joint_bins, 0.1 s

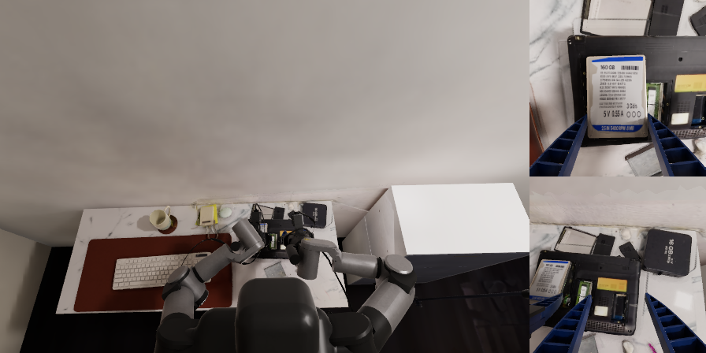R joints -46 -54 62 -127 -24 79 -13, 394 -132 172, 56 7 -82, 9 -100 -2, 65. L joints -42 19 -45 -90 -151 -87 -143, 392 19 88, 24 -11 -97, -3 -99 11, 70. Camera 53 -17 1366, 46 0 -89, -3 -100 -2

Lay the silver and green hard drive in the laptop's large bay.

128 128 128 128 128 128 128 159 128 128 128 129 128 128 128 130
